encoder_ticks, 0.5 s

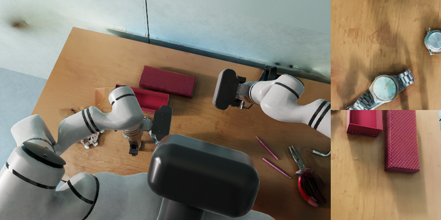R joints 60 87 -143 -83 -124 -54 155, 433 -65 99, 38 25 -89, 92 3 40, 23. L joints -22 -108 122 103 147 99 -148, 219 171 13, 0 -1 -100, -99 -12 0, 20. Camera -26 13 1010, 35 10 -93, 27 -96 0
2736,3040,426,1098,639,1436,3809,23,1803,819,3436,3225,3718,3178,359,20

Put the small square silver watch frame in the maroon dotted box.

2736,3040,426,1098,639,1436,3809,22,1780,827,3404,3274,3689,3240,338,0
